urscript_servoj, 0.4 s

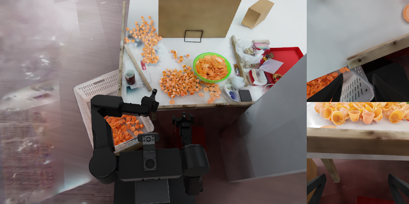R joints 14 6 -2 -123 -5 0 40, 375 -229 245, 94 0 -35, 1 -100 2, 99. L joints 79 -12 -91 113 69 77 -83, 396 -19 340, 27 -10 -96, -39 -92 -1, 46. Camera -123 -20 1371, 48 -1 -88, -5 -100 -2
servoj([0.2396, 0.0967, -0.0431, -2.1423, -0.0855, -0.0024, 0.6948]) # right
rq_move(2) # right
servoj([1.3816, -0.2045, -1.5840, 1.9743, 1.1997, 1.3526, -1.4573]) # left
rq_move(138) # left

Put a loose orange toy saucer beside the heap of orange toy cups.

servoj([1.4382, -0.0488, -1.5724, 1.7073, 1.3921, 1.2271, -1.3684]) # left
rq_move(135) # left
